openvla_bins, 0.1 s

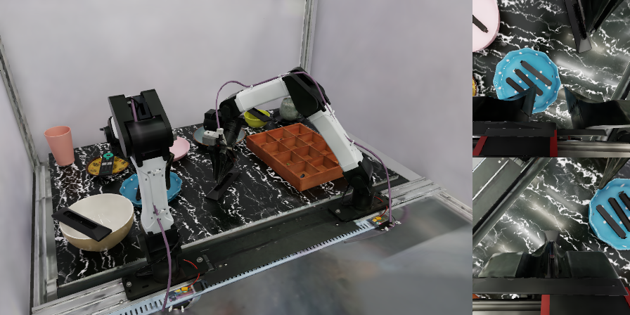R -60 65 1159, -34 88 -33, -91 -22 35, 9. L -228 68 1111, 49 34 80, 74 33 -59, 62. Camera 705, 0 -86 -51

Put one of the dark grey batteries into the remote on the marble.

128 128 128 128 128 128 0 128 128 128 128 128 128 188
